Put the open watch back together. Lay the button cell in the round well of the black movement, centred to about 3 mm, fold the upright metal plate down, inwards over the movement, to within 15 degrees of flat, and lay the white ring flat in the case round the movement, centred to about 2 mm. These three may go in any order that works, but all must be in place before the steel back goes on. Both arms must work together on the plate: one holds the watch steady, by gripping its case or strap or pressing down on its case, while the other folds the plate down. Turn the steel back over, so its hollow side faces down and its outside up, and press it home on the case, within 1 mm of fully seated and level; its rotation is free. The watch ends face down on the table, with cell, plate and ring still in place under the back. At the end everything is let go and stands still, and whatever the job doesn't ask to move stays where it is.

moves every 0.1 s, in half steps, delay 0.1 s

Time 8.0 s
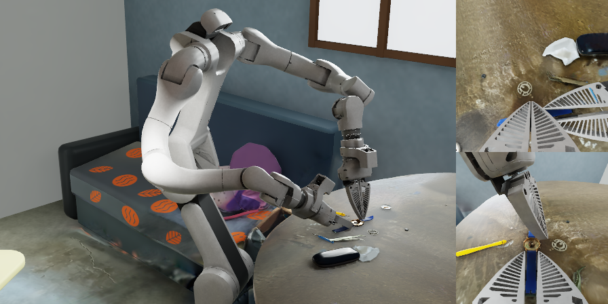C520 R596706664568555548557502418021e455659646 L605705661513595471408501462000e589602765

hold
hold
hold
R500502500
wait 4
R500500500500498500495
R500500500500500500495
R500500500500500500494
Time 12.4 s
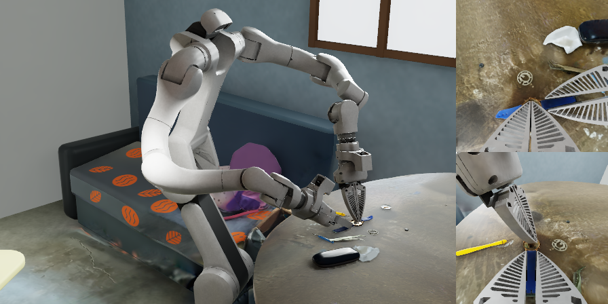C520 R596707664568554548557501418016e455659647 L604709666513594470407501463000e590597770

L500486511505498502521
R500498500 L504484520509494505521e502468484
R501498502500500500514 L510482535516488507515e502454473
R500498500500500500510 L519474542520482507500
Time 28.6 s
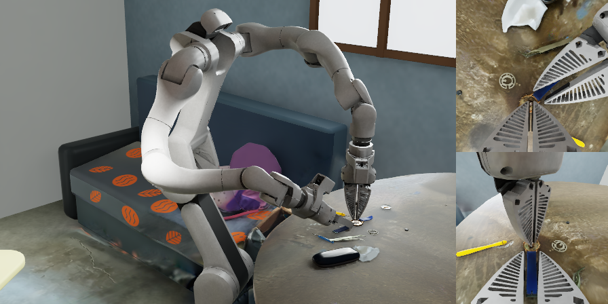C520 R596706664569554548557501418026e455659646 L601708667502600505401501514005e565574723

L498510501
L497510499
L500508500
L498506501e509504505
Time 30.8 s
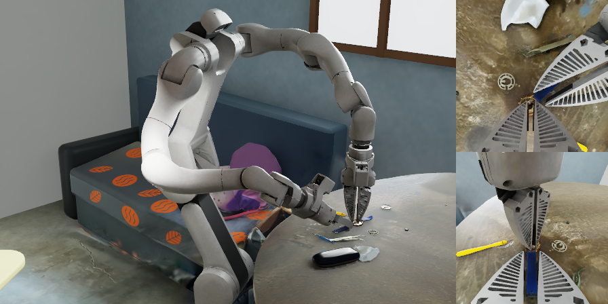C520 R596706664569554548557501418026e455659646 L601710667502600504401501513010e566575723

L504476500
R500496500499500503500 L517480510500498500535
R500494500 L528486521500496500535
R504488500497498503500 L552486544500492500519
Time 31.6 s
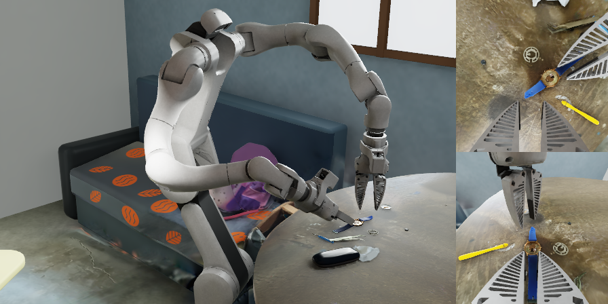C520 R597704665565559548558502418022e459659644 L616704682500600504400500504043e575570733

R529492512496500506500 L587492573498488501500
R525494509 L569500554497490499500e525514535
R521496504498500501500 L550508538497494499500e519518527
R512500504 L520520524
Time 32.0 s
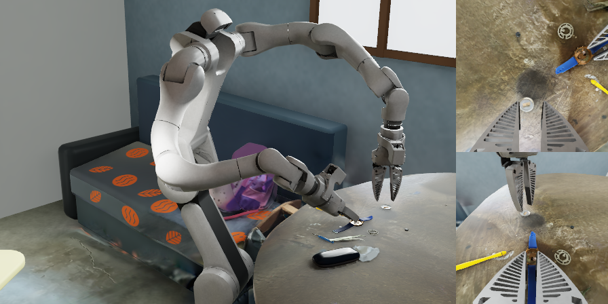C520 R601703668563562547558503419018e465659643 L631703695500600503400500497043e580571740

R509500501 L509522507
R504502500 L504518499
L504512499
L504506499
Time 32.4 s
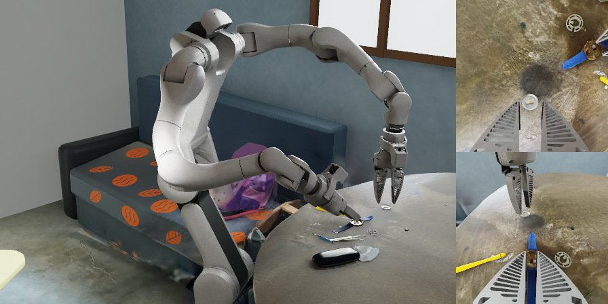C520 R602703668563563547558503419018e466659643 L632707697499600503400499495043e581574741

L504502499
L506500498
L506500498
L506500498
L504500500
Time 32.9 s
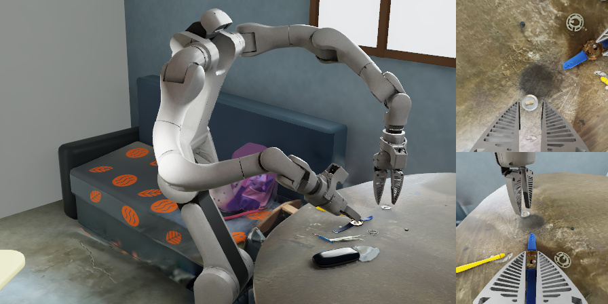C520 R602703668563563546558503419018e467659643 L632707697499600503400499495043e581574741

hold
hold
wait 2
R502502499500500500495
R502504499500500500495
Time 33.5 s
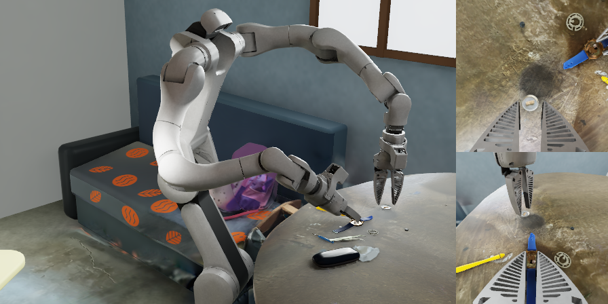C520 R602704668563563546558503418017e467659643 L632708697499600503400500496043e581574741

R500504500
R501504502
hold
R501502502
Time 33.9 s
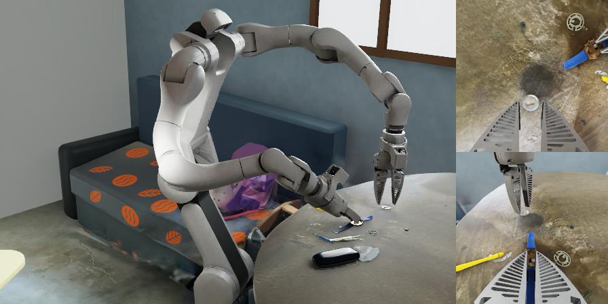C520 R603705668562563546558503418013e467659643 L633707697500600503400500496043e581574741

R501504502
R501504502
hold
hold
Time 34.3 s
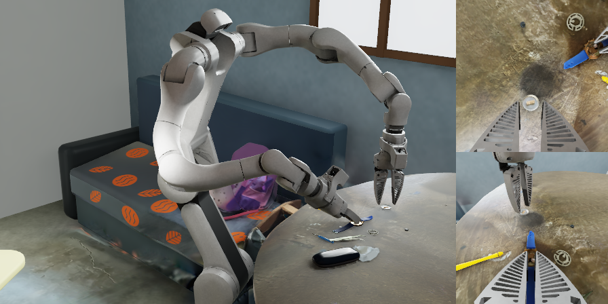C520 R603705668562563546558503418013e467659643 L633707697500600503400500496043e581574741

hold
hold
hold
hold
hold
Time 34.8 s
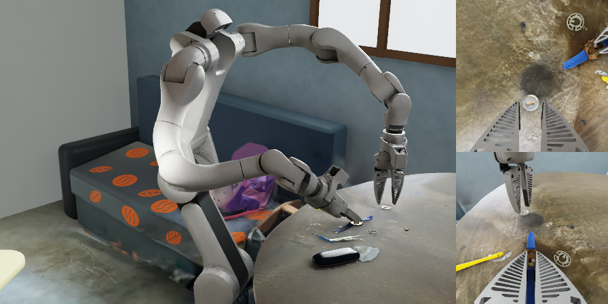C520 R603705668563563546558503418013e467659643 L633707697500600503400500496043e581574741

hold
hold
R498500501
R498500501
hold
R498498501
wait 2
R500500500500500500495
R500500500500500500495
hold
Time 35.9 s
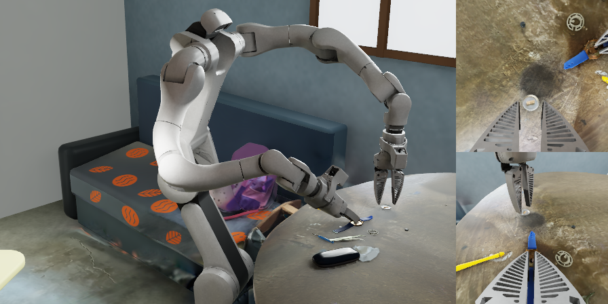C520 R602705669562563547558503419007e466659644 L633707697500600503400500496043e581574741

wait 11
R498500501
hold
hold
hold
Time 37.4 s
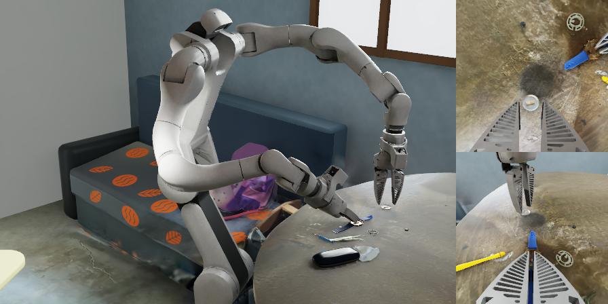C520 R602705669562563547558503419006e466659644 L633707697500600503400500496043e581574741

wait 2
R500500500500500500505
R500498500500500500505
R500496500
R501494497
R499492498500500500512
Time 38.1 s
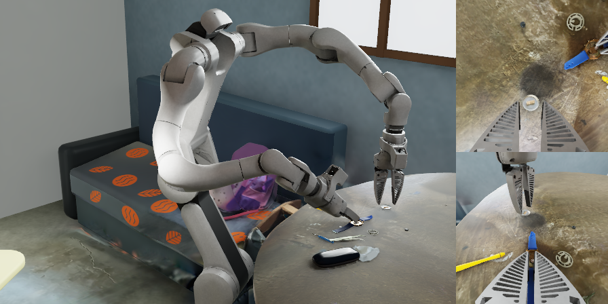C520 R602705669563563546558502419010e466659644 L633707697500600503400500496043e581574741

R500488500500500500511
R499492503500500500506
R499496503
hold
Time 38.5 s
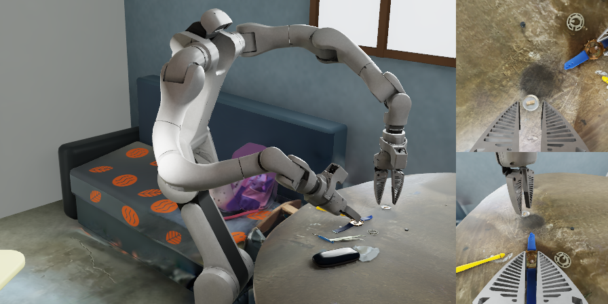C520 R602703669563563546558502419020e466659643 L633707697500600503400500496043e581574741

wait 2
R501496502
R501494502
R513490488503502497518
R523488476506506493518
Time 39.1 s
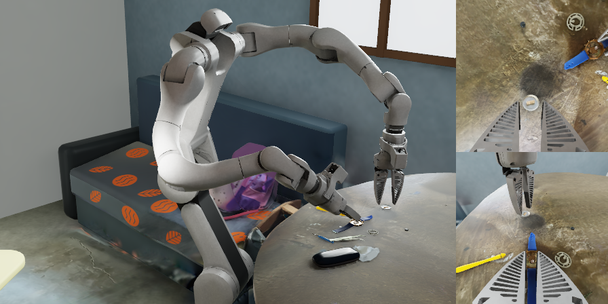C520 R602703668563563546557502418024e466659644 L633707697500600503400500496043e581574741

R541488458511512485509
R552492447515516479500
R539506458512512482500
R529512471508508488500
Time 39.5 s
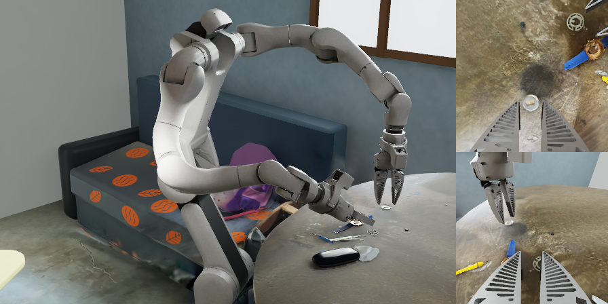C520 R610701658573552544551503414036e467661646 L633707697500600503400500496043e581574741

R516510487504504494500
R507506497
R506500500
R505498502
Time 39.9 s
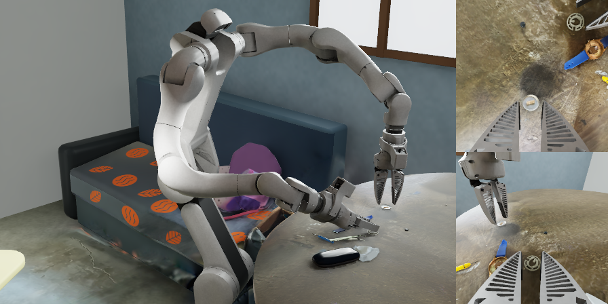C520 R612704655576549543548503412036e468661649 L633707697500600503400500496043e581574741

R505496502
R505496502
R505496502
R505494502
R503498503
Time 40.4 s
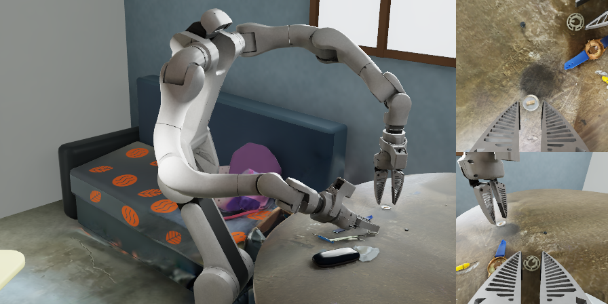C520 R613704655576548543548503412036e468661649 L633707697500600503400500496043e581574741

hold
hold
hold
hold
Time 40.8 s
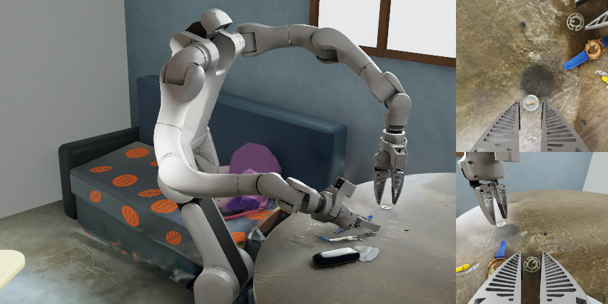C520 R613703655576548544548503412036e468661649 L633707697500600503400500496043e581574741

R500506500
R500510500
R500508500
R500506500
R500508500
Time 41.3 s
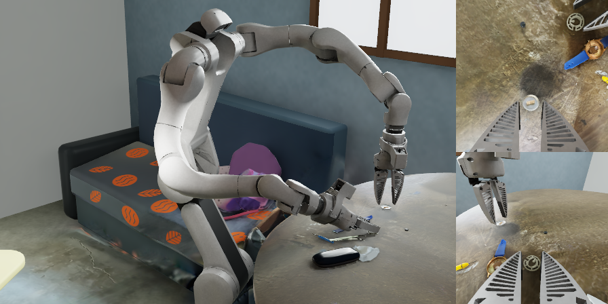C520 R613705656576548544548503412036e468662649 L633707697500600503400500496043e581574741

R500508500
R500508500
R500506500
R500506500
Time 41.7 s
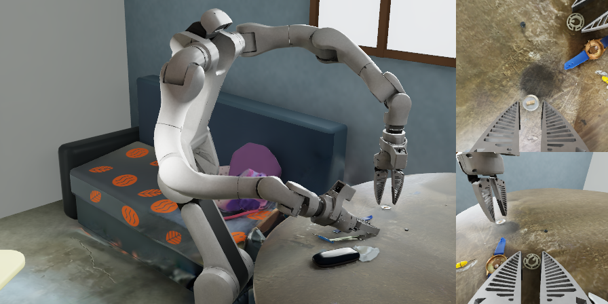C520 R613706656576548544548503412036e468662649 L633707697500600503400500496043e581574741

R502504499
R501504497
hold
hold
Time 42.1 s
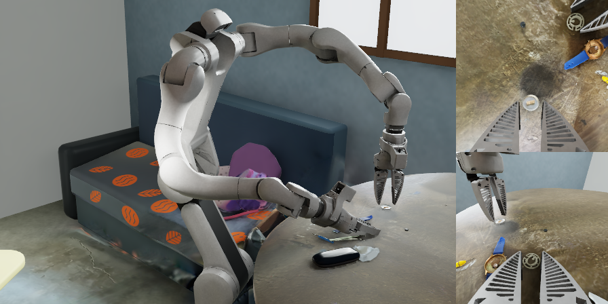C520 R613707655576548544548503412037e468662649 L633707697500600503400500496043e581574741

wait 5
R498502501500500500495
R498502501500500500495
R498502501500502500495
R500502500500502500495
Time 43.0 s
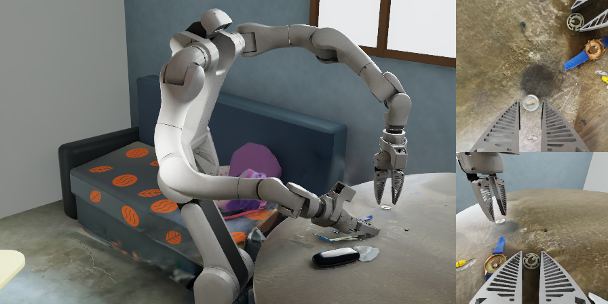C520 R613707655576548543548503412032e468662649 L633707697500600503400500496043e581574741

R498502501501500502495
R498502501501500502495
R497502499500500500495
R499502498500500500495
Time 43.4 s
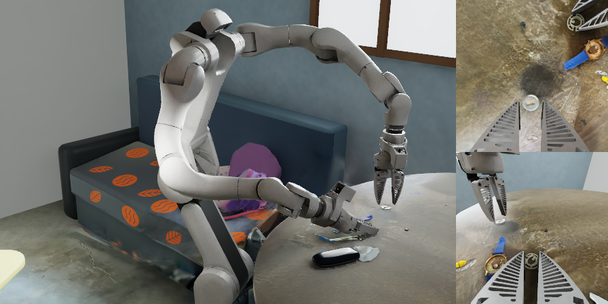C520 R613707656576548544548503412025e468662650 L633707697500600503400500496043e581574741

R499500498500500500495
R499500498500500500495
R499500498500500500495
R499500498500500500509
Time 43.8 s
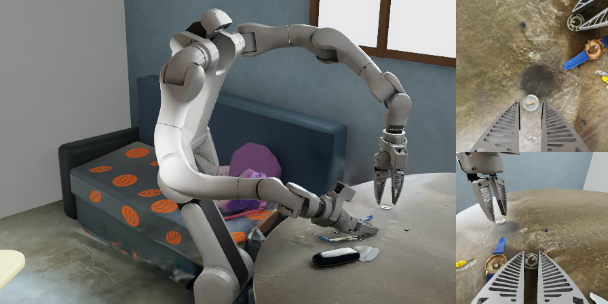C520 R613707656576548544548503412024e468662650 L633707697500600503400500496043e581574741

hold
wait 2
R500496500
R500494500
R500488500
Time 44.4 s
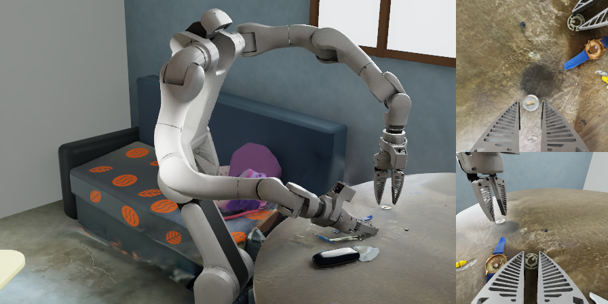C520 R613707656576548544548503412024e468662650 L633707697500600503400500496043e581574741

R502482499
R496474506
R491470515501500497500
R479476528
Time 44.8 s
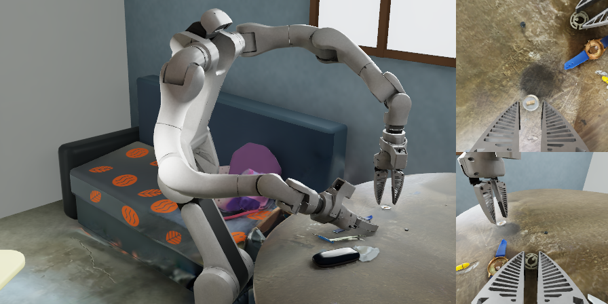C520 R613704656576548543548503412024e467662650 L633707697500600503400500496043e581574741

R471484540503500497500
R466492548
R464494551
R471498540
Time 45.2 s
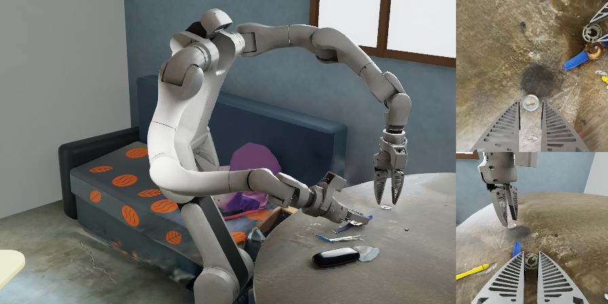C520 R607701664577547544548503412024e460662653 L633707697500600503400500496043e581574741

R477502529501500497500
R489504515
R499500507
R503496503
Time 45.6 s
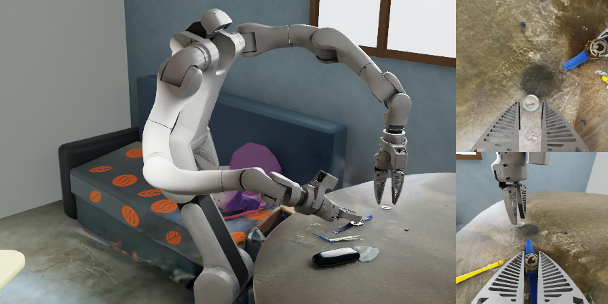C520 R603703669577546544548503412024e455662656 L633707697500600503400500496043e581574741

R501496502
R501494504
R501494504
R503494501
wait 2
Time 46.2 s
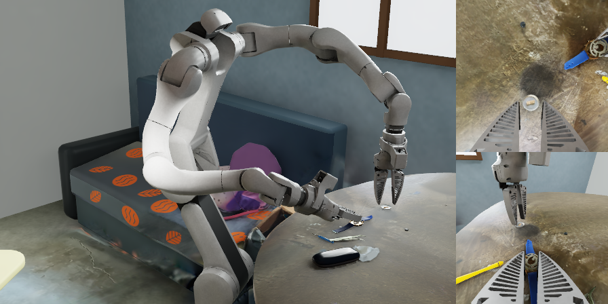C520 R603702669577546544548503412024e455663656 L633707697500600503400500496043e581574741

hold
R500502500
R500504500
R500508500
R500508500
R499508503
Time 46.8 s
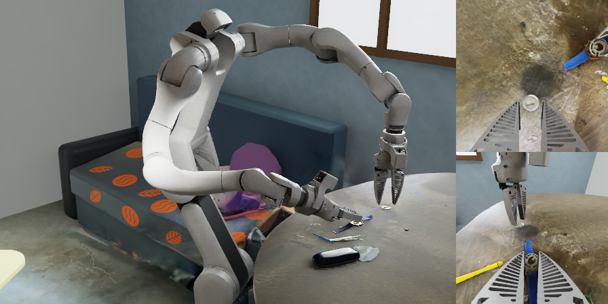C520 R603702669578545544548502412024e455663656 L633707697500600503400500496043e581574741

R499506503
R499506503
R499508503
R499506503
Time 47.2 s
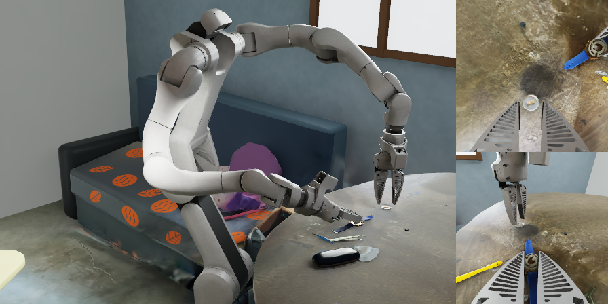C520 R603703669578545544548502412024e455663656 L633707697500600503400500496043e581574741

R499504503
R499504503
R499504503
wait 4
R500502500500500500514
R500500500500500500512
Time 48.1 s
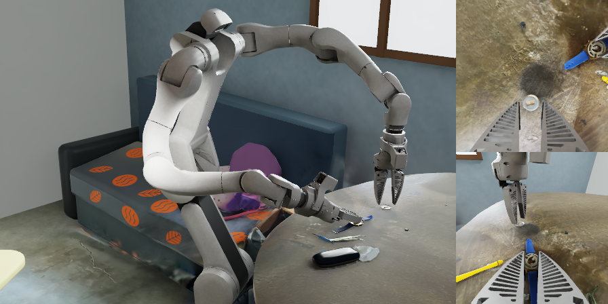C520 R603704669577546544548503412027e455663656 L633707697500600503400500496043e581574741

R500498500500500500506
hold
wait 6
L501506497
L501510497
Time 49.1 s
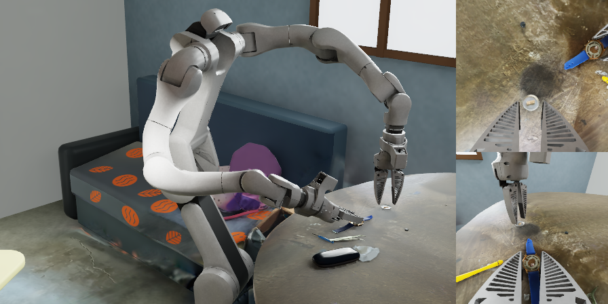C520 R603704669577546544548503413035e455663656 L633707697500600503400500496043e581574741

L497510499
L498510501
L500510500
L500510500
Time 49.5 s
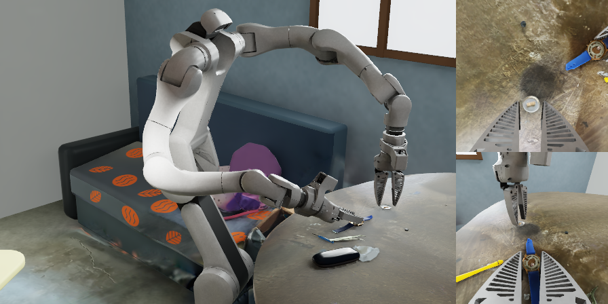C520 R603704669577546544548503412035e455663656 L633709697500600503400500496043e581575741

L500510500
L500508500
L497506499
L497506499
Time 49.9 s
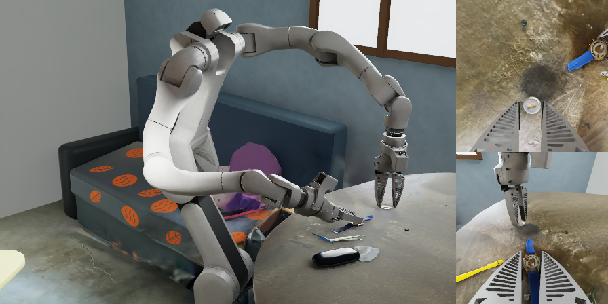C520 R603704669577546544548503412035e455663656 L633710697500600503400500496043e581576740

L500506500
L500506500
L498504501
L498502501500500500495
